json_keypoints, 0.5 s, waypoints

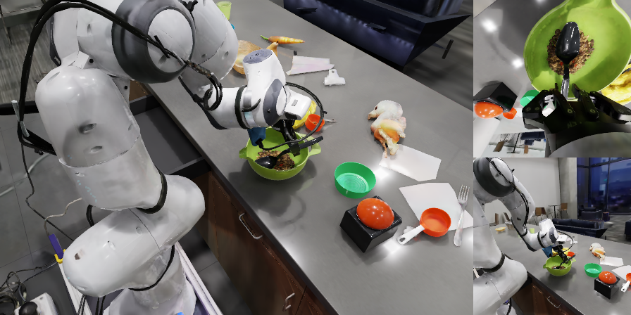R 512 133 86, 34 -16 -93, 42 91 -1, 41. Camera -40 -346 787, 40 56 -72, 81 -58 0
{"arm": {"points": [472.0, 151.8, 197.0, 499.4, 104.7, 85.7, 525.1, 160.4, 85.4]}}

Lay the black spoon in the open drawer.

{"arm": {"points": [470.0, 151.6, 195.0, 507.5, 124.5, 83.9, 515.8, 142.9, 84.0]}}
